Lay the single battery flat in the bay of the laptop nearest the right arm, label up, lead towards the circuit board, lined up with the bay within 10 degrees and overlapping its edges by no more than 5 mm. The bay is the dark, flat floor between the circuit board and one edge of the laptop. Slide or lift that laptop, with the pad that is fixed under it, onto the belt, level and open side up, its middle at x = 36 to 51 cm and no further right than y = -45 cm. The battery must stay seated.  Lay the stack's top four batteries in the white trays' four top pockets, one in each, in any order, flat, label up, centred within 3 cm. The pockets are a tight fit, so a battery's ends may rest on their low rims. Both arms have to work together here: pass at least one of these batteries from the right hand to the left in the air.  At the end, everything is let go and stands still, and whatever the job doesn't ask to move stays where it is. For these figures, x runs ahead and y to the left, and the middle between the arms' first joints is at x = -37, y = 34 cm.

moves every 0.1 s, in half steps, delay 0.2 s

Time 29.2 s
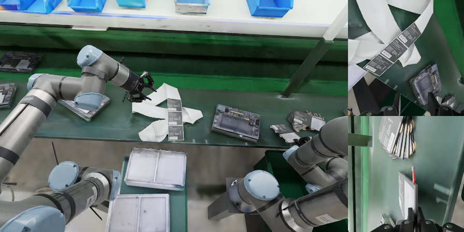C557 R664723362488562578509579439006 L486669384560578517549447569036

R452388536500492500495 L667562475483484478500
R417414541500474500495 L661564479489490485500
R389436547500458500495 L655568483493494491500
R368460551500438500495 L651570486496496494500
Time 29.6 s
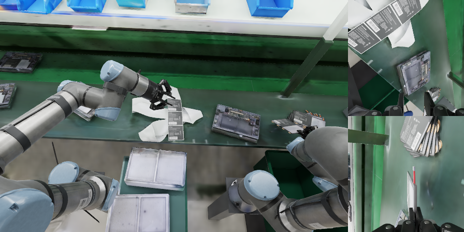C557 R661710366487562577510579439005 L505675381567572517537448577030

R351478554500424500495 L648568489
R342490555500414500495 L638562491
R338496555500408500495 L629558494
R336498554502406501495 L602546495
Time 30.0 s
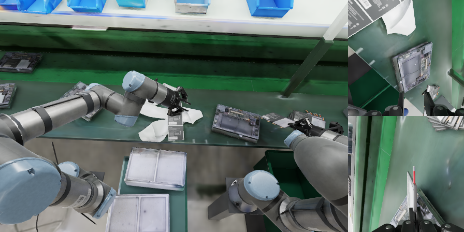C557 R644704373466562571526578444005 L525685380569571516534449579030

R337500553502404501495 L580536497
R337500553502406501495 L551524498
R339502551502406501495 L531514498
R358508544500416500495 L518508499
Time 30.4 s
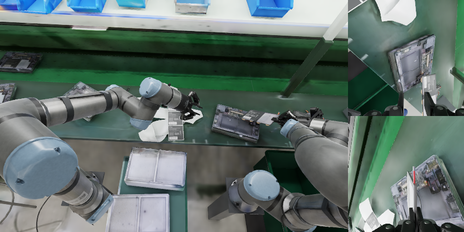C557 R624704380442562552546578458005 L537690379569571516534449579030

R378514537500428500495 L509504499
R413518526500450500495 L504502500
R445520516500468500495
R470516509500482500495
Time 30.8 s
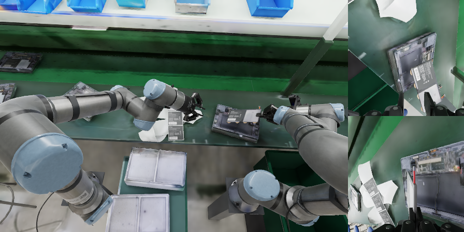C557 R608706386427562530557578476005 L539691379569570516534449579030

R485512505500490500495
R493506501
R496504500
R498502499
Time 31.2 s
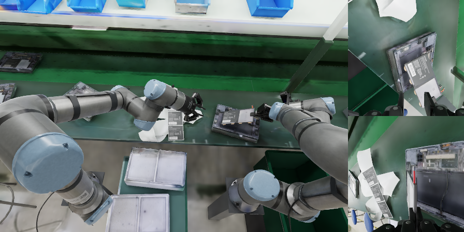C557 R604708387425562524559578481005 L539691379569570517534448579030

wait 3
R503506499
R503514499500502500495
R505526498
R507536499
R506540496
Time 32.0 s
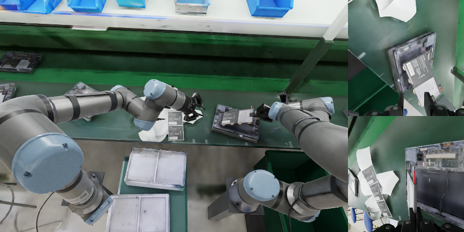C557 R604708387425562524559578481005 L539691379569570517534448579030

R505540498
R503532497
R501522498
R501514498
